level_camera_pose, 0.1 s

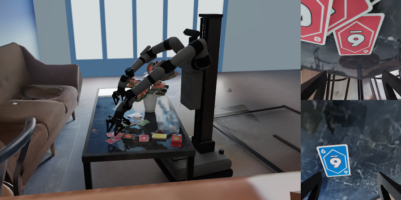R -235 744 1980, -16 98 7, -64 -5 -77, 70. L -234 764 1520, -36 85 -39, 72 -1 -70, 68. Camera 820, 0 34 94, 100 0 0
R441686745484598507436495423070 L442691630464585461572499430068

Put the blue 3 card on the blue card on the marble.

R445685737485599507437496423072
